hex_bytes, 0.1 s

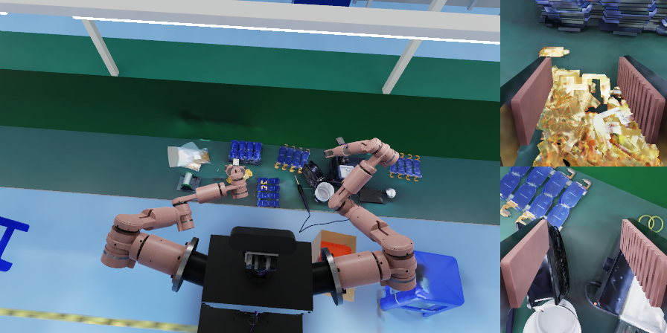R 388 1125 708, -16 87 47, 94 -1 34, 48. L -66 1341 739, -7 82 57, 100 9 -1, 44. Camera 1362, 1 87 49, 100 -1 0

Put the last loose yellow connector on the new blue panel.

8008008008008008006737F27FF8178008008007E9
